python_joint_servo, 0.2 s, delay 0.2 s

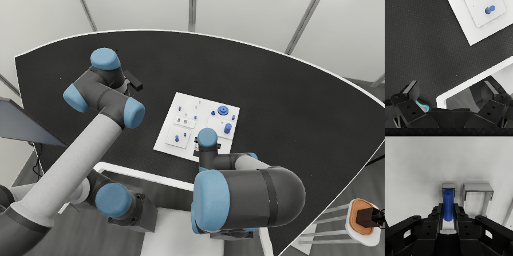R joints -172 -91 152 -169 -96 198, 332 -94 46, 32 -6 -95, 19 98 0, 14. L joints -203 -116 117 -89 -90 17, 326 259 295, -3 2 -100, -64 -77 0, 85. Camera -124 -36 1061, 47 2 -88, 9 -100 2
right.servo_j([-3.000, -1.595, 2.660, -2.949, -1.677, 3.461])
right.gripper.move(0.014)
left.servo_j([-3.541, -2.028, 2.036, -1.548, -1.565, 0.294])
left.gripper.move(0.085)

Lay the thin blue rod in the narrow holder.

right.servo_j([-3.000, -1.571, 2.667, -2.979, -1.676, 3.459])
right.gripper.move(0.000)
